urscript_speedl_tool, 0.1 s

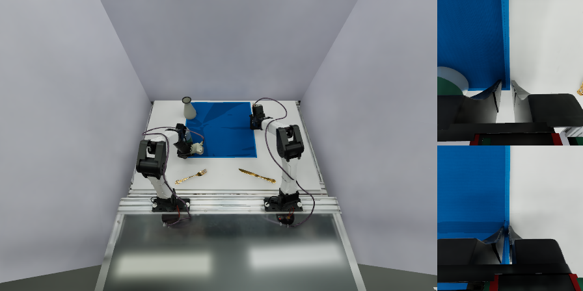R 237 951 705, 0 76 65, 100 -1 1, 8. L -214 956 480, 27 96 0, 1 0 -100, 20. Camera 972, 0 86 50, 100 0 0

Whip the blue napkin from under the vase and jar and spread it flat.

speedl(in_tool([0.000, 0.000, 0.000, 0.00, 0.00, 0.00]), a=5) # right
rq_move(255) # right
speedl(in_tool([0.000, 0.000, 0.000, -0.03, 0.00, -0.02]), a=5) # left
rq_move(214) # left
